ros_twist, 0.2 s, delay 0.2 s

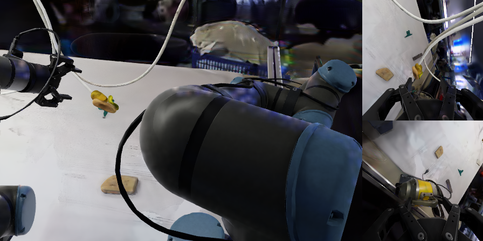R 361 -453 335, 31 38 -87, 56 67 49, 85. L 360 104 457, 77 -32 -55, 45 -33 83, 79. Camera -376 -336 941, 78 13 -61, 17 -99 0

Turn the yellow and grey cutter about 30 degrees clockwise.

right_twist: {linear: {x: 0.005, y: -0.022, z: -0.008}, angular: {x: 0.00, y: 0.00, z: 0.00}}
right_gripper: {position: 0.085}
left_twist: {linear: {x: 0.000, y: 0.000, z: 0.000}, angular: {x: 0.00, y: 0.00, z: 0.00}}
left_gripper: {position: 0.080}
